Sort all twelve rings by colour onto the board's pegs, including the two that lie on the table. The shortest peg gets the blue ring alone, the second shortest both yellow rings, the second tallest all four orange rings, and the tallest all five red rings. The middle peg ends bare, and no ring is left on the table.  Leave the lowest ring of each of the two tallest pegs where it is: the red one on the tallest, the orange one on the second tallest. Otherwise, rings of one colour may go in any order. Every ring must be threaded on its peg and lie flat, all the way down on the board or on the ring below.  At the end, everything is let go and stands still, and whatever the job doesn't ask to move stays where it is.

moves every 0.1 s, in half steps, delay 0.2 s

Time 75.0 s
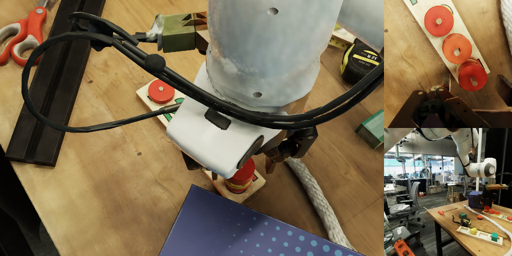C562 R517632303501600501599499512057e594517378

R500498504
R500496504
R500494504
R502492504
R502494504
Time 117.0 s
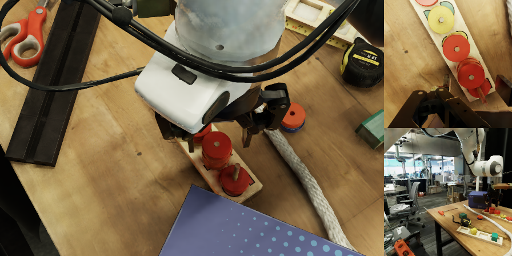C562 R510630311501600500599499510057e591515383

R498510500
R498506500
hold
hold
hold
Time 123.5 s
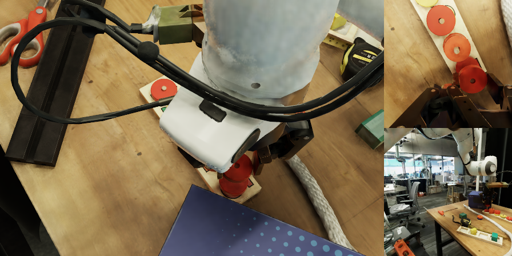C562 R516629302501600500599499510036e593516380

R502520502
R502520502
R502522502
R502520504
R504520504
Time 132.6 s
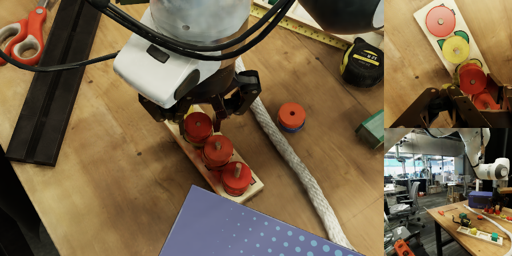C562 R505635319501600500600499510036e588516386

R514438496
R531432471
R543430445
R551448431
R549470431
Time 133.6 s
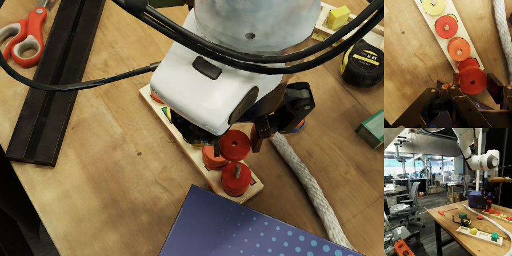C562 R515620305501600499599499512036e594511383

R504524486
R502526488
R498526490
R496526492
R492526494500504504490
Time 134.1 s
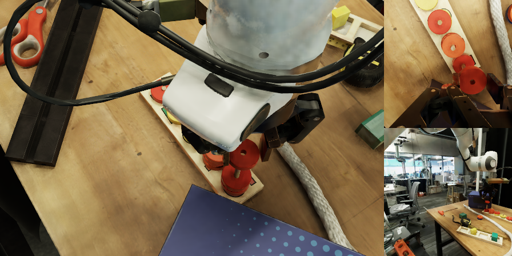C562 R517622303502600500599498512036e595512382

R490526494500504506490
R488520494498504506490
R488516494498504506490
R488512494500504506490
R488510496500504506490
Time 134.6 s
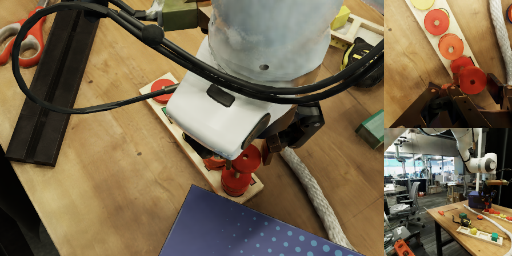C562 R518625303503600501599497512036e594513381

R488510496500504506490
R490510496
R494508498
R496506500
hold
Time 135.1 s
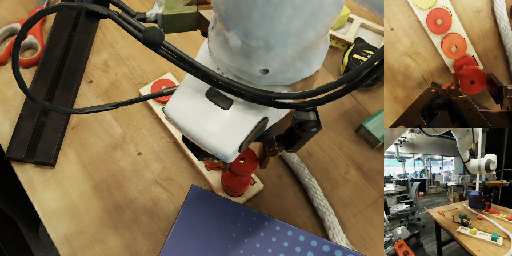C562 R517626303501600500599499510036e594513381

hold
R498498502
hold
hold
hold
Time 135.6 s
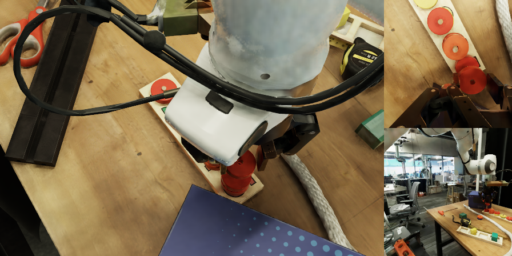C562 R517627303500600500600500510036e594514381

R500502500
R498504502
R498504502
R498504502
R500504500
R500504500
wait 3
R500502498
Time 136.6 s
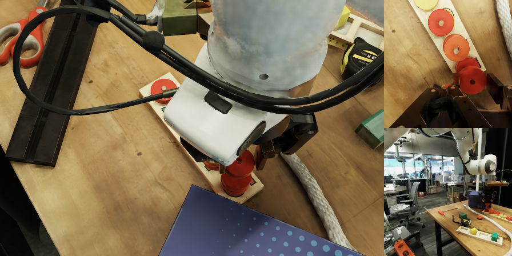C562 R516627303500600501600500510036e594514380

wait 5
R502504498
R502504498
R502506498
R500510500498500500490
R500512500496500502490
R502516500
R504518504
R506520508
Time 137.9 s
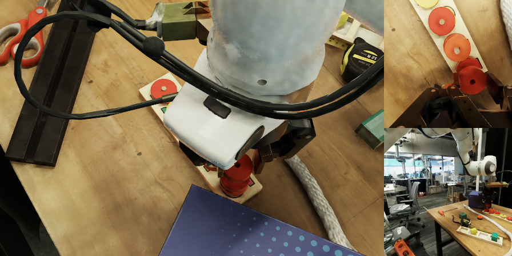C562 R516629302499600500600501510036e594515380

R508516508
R508516510
R508516510
R508516510
R506514510
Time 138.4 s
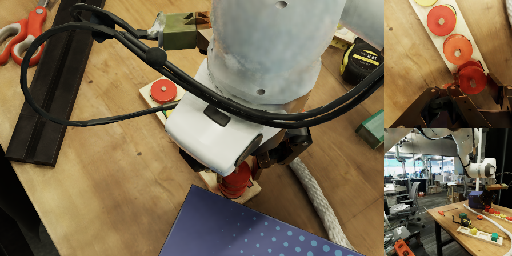C562 R516632302499600499600502510036e593516380

R506512510
R506508512502498498490
R506506512504498496490
R506502512
R506500510
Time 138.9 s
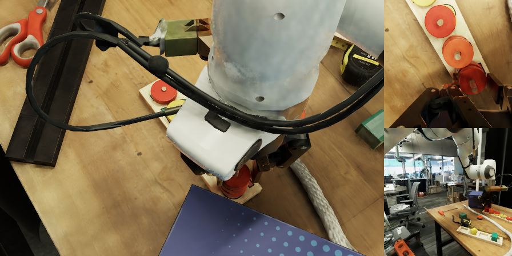C562 R516635302499600499600501510036e593517379

R504500510
R504498510
R504498510
R502498508
R502498506
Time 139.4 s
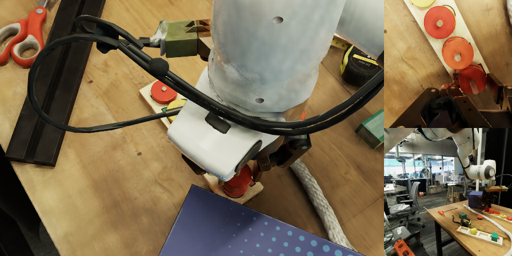C562 R516635302499600500600501510036e593518379

hold
hold
hold
hold
R500498500498502500522
R500496500498502500522
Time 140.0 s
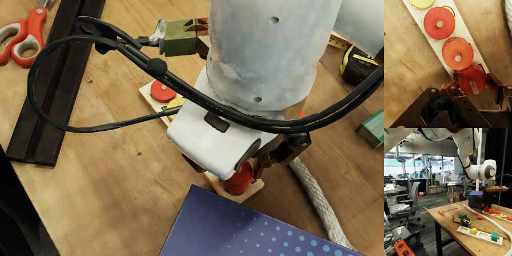C562 R517635303500600501599500511036e593518379

R500492500498502500522
R502486498498500500515
R504474496498500500507
R506464496
R506452498
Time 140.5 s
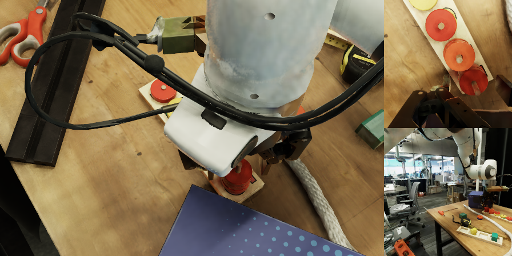C562 R516635304500600501599500510057e593517380

R508442498
R498442512
R486446526
R467470545
R455492561
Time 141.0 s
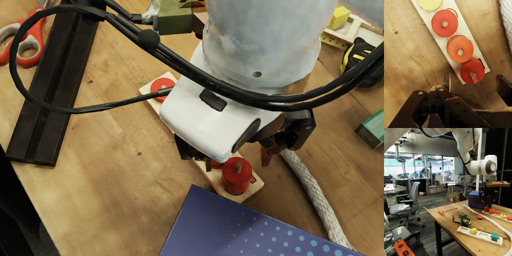C562 R515627304499600500599501510057e593514381

R457506557
R465526551
R475540540
R483548530
R490542516
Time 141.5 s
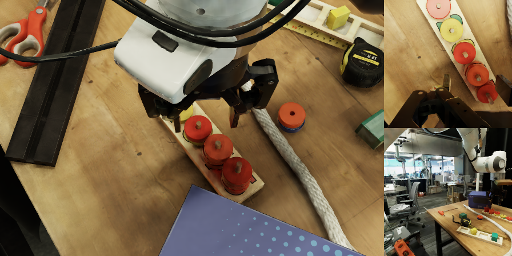C562 R506625315500600501599500510057e591513386

R494540504
R498538498
R500536494
R500534494
R500530494
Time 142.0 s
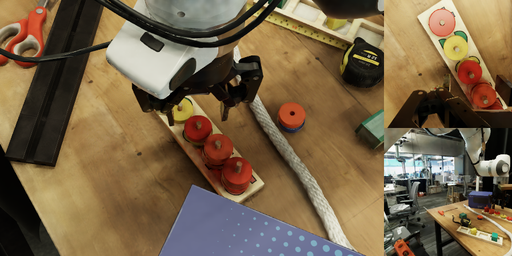C562 R504631320501600502599498510057e588515387

R500528496
R500528496
R502526496
R502524494
R502520494
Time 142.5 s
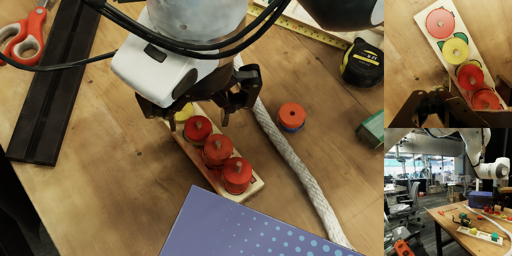C562 R505635320501600502599498510057e588517386

R500514494
R500512494
R500510492
R500510492
R500510494
R500508494
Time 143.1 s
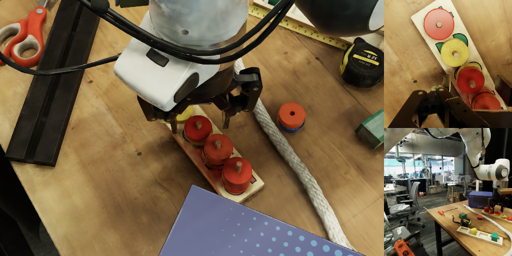C562 R505636320502600502599498510057e588517386

R502506496
R502502496
hold
hold
hold
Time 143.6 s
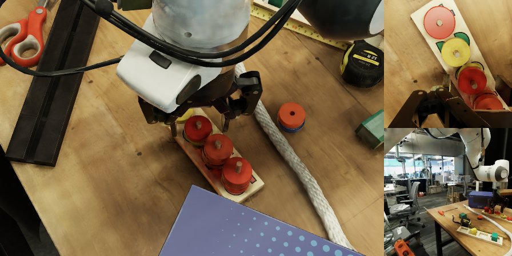C562 R505638320500600500599500510057e588517386

R500498500502500500460
R500498500502500500460
R498498500502500500460
R498498502502500500460
R498498502500500500463
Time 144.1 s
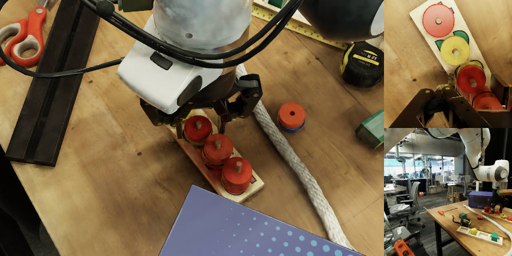C562 R505638319500600500599500510041e588517386

R498498502500500500465
R498498502500500500465
R500494502500500500465
R500488502
R502478504
R506470504
R508456506
